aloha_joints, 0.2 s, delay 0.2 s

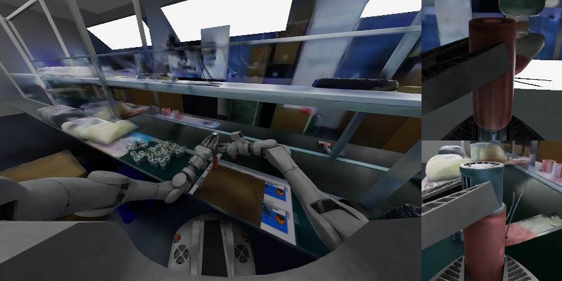R joints -64 -21 -12 -91 10 -30 47, 428 -24 151, 57 75 -34, 80 -60 0, 37. L joints 34 29 105 -63 124 63 -25, 426 -16 230, 80 -50 34, 53 85 0, 30. Base. Camera -238 22 584, 87 -2 -50, -1 -100 1
[0.593, 0.512, 1.834, -1.104, 2.163, 1.104, -0.444, 0.25, -1.122, -0.372, -0.209, -1.582, 0.167, -0.526, 0.826, 0.31, 0.000, 0.000, 0.000]

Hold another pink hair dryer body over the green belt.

[0.596, 0.509, 1.833, -1.100, 2.163, 1.106, -0.442, 0.38, -1.122, -0.372, -0.209, -1.582, 0.166, -0.526, 0.826, 0.00, 0.000, 0.000, 0.000]
